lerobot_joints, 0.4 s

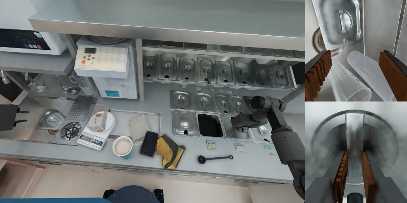R joints 22 39 -40 -89 -82 -5, 564 -668 196, 12 -1 -99, 9 100 0, 13. L joints -23 17 -74 -96 58 -78, 613 624 223, 53 -10 -84, 83 -16 54, 45. Base. Camera 236 -117 908, 59 -3 -81, -1 -100 3
{"right_j1.pos": 22.0, "right_j2.pos": 39.3, "right_j3.pos": -40.3, "right_j4.pos": -89.2, "right_j5.pos": -82.3, "right_j6.pos": -5.4, "right_grip.pos": 19, "left_j1.pos": -23.5, "left_j2.pos": 16.6, "left_j3.pos": -74.0, "left_j4.pos": -96.1, "left_j5.pos": 58.4, "left_j6.pos": -78.1, "left_grip.pos": 66, "forward.pos": 0.0, "left.pos": 0.0, "turn_left.pos": 0.0}

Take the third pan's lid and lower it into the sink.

{"right_j1.pos": 22.4, "right_j2.pos": 39.3, "right_j3.pos": -40.5, "right_j4.pos": -89.2, "right_j5.pos": -82.9, "right_j6.pos": -5.4, "right_grip.pos": 0, "left_j1.pos": -37.1, "left_j2.pos": 16.1, "left_j3.pos": -76.3, "left_j4.pos": -100.0, "left_j5.pos": 72.7, "left_j6.pos": -72.4, "left_grip.pos": 63, "forward.pos": 0.0, "left.pos": 0.0, "turn_left.pos": 0.0}
